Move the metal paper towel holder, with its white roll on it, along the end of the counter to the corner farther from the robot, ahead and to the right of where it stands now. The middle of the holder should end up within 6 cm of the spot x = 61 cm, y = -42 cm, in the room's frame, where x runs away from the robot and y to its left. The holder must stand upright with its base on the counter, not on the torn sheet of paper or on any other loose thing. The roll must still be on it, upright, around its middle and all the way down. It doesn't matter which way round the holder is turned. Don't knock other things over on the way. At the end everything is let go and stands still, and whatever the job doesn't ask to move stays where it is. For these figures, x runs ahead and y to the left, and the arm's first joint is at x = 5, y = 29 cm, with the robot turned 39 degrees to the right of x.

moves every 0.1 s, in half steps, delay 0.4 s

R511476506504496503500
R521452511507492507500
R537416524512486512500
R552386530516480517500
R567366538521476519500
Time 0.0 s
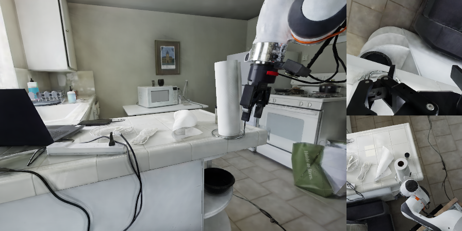C512 R558536380485599503428491431088e665433316

R574358543525472522500
R575362554528468526500
R575372564530464529500
R566398575530462529500
R557422579530462529500
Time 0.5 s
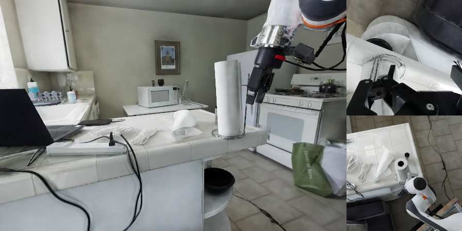C512 R563519388474596509437490423088e674436311

R537450576528466526500
R522472572527468524500
R510488542518478515500
R502496516511486508500
R496496497508492503500
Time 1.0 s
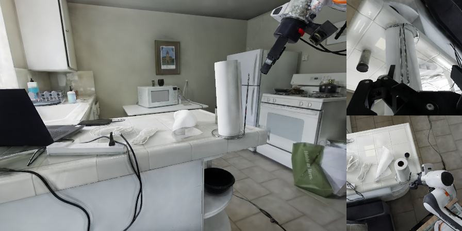C512 R575499404454587518457495410088e688443306

R497496493506496503500
R499496496506496503500
R501496496506498503500
R501496494
R503496494
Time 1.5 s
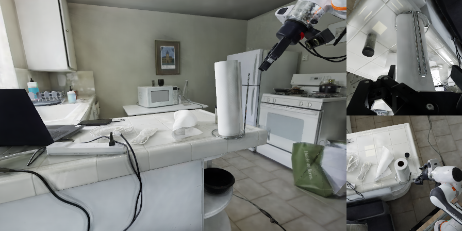C512 R576498410447583518464498407088e692444310

R503496494
R503496496
hold
hold
hold
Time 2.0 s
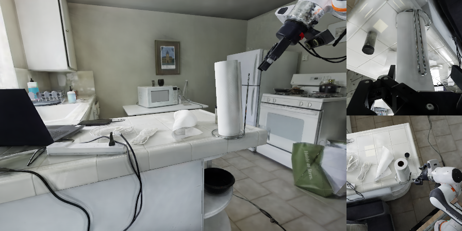C512 R576498410446582520465500406088e692444309

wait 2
R483518504498502498490
R467534505498502498490
R454546509498504498480
R447552514498506498489
R449550519496508497479
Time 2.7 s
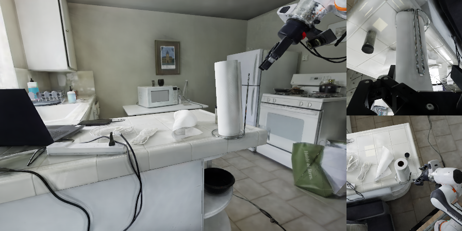C512 R576498409445581520466500406087e693444310

R453544519496508497489
R461532516494506497479
R470524514494506499488
R476512511494506499490
R483504508494506501500
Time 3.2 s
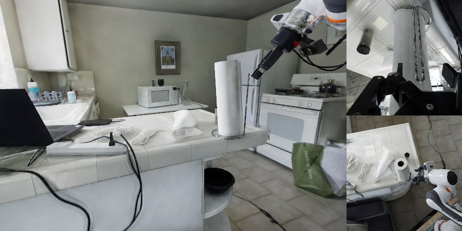C512 R569505410446581522466502406056e690442313

R485500506494506501500
R485500506494506501500
R485500506494506501460
R485500506494506501460
R487500506496504499460
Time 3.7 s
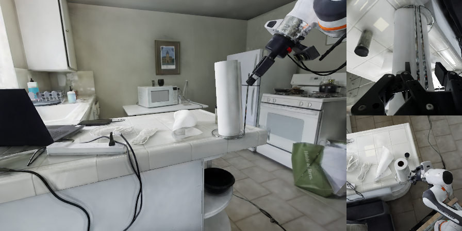C512 R567508411446582522465502406044e687440316

R489500508496502499473
R493500507498502498485
R497500506498502498484
R501500504500500498484
R506500501
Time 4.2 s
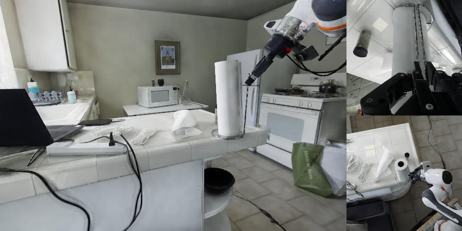C512 R566508411446582521464500407016e686439317

R508500501
R508500499
R508500499
R508488499
R508476499
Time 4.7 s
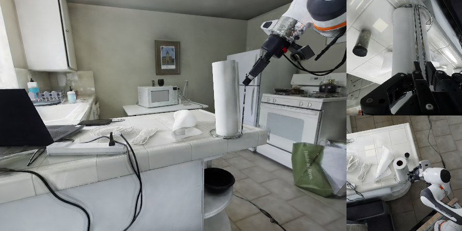C512 R565508412447582521463500407016e684438317

R506462499
R502448498
R500452498
R498458498
R501468496
R501474496
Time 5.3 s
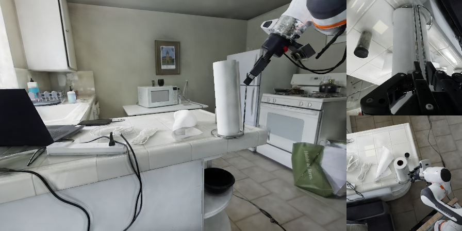C512 R566507412448583520463499407016e683438317

R501476496
R501476496
R501478496
R503482494
R503490494
R503496496
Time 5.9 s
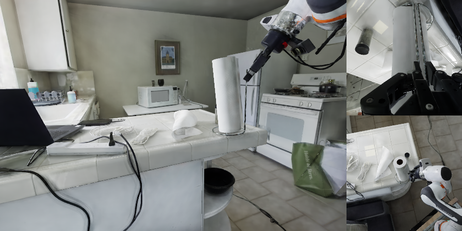C512 R565504413448583520463500407016e684438316

hold
R500506500
R500508500
R498508500
R498506500
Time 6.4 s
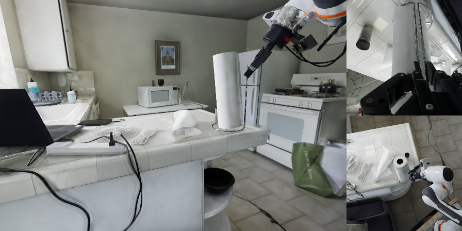C512 R566500412446582521463500407016e685439315

R498506500
R498504500
hold
hold
hold
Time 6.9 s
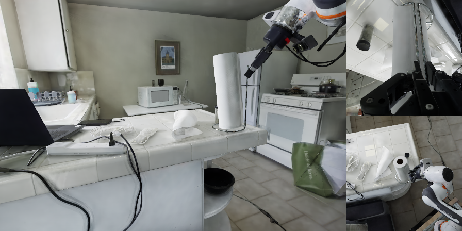C512 R566501412447582521463500407016e685439315

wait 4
R497488504
R495478505
R490458511500502502490
R485438516
R479420529500504500490
R476410541
R468410564497504495490
R461416585497504495490
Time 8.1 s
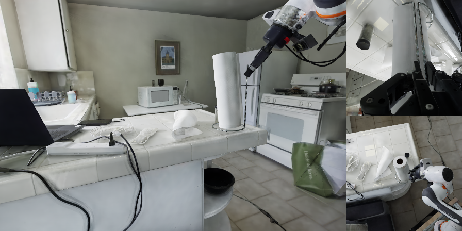C512 R565498413446581522463500407016e685439316

R453428610497504493490
R448440630497504493490
R442456645495504493490
R438466655495502495490
R435480662
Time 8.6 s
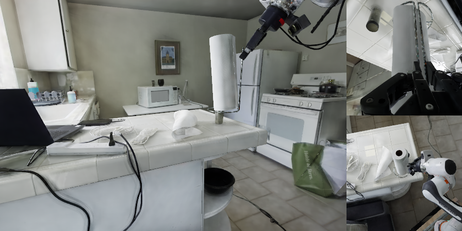C512 R562482422445580525459501409016e679436321

R435488666496498497490
R437502666
R437510666499498496490
R439522663
R441532663500498498490
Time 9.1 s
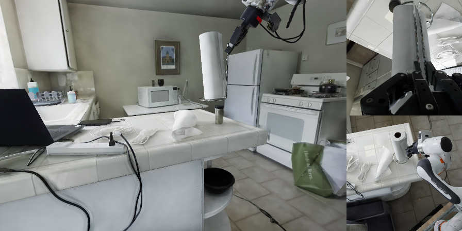C512 R555476449448581527454500411016e660432335

R448544658
R455554653500498498490
R461562640
R462566630
R465568612498494502490
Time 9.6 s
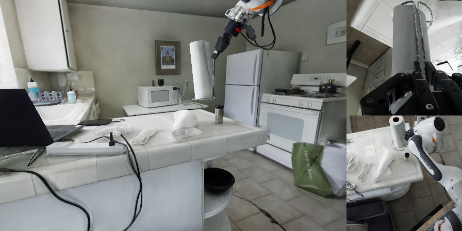C512 R547480477450582529451500413016e637436353

R469568600498494502490
R473564583497494504490
R477560569497494504490
R482550552497494506490
R486540538497492506490
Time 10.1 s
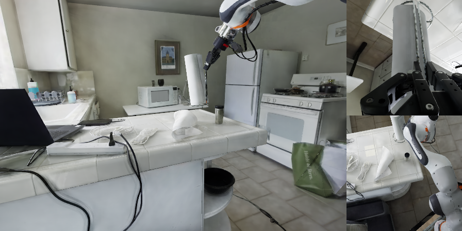C512 R543493499453583530448502415016e621448368

R490532525497492506490
R491530517499492508490
R492528511499492508490
R495528509499492508490
R497528510499492508490
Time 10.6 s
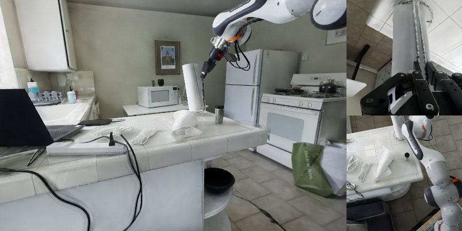C512 R541503508454583531447502415016e616456377

R497528508499492508490
R499526508499494508490
R499526506499494506490
R499524504499494506490
R501524504497494506490
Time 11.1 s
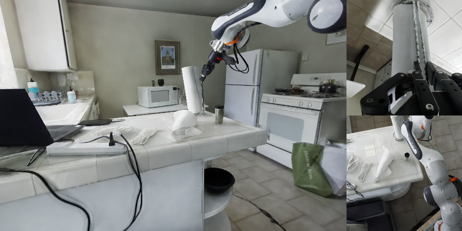C512 R540506509454583530448502415016e616458378

R502524502497494506490
R502524502497494506490
R502524502497494506490
R502522502497494504490
R500520500498494502490
